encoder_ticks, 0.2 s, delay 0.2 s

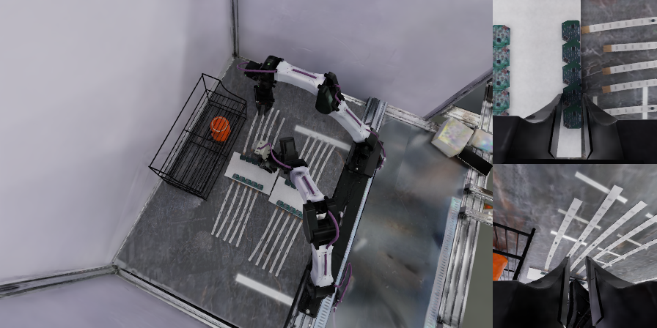R joints -5 149 141 -81 -9 57, 487 -290 56, 4 16 -99, -88 -46 -11, 19. L joints -54 133 96 -19 -40 -42, 388 -70 26, 76 3 -65, 3 -100 -1, 23. Camera 305 291 1142, 12 -28 -95, -91 -42 1
1991,3741,3647,1131,1941,2700,19,1438,3561,3136,1832,1597,1565,23

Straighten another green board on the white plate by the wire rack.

2001,3728,3564,1149,1902,2888,20,1438,3561,3136,1832,1598,1565,0
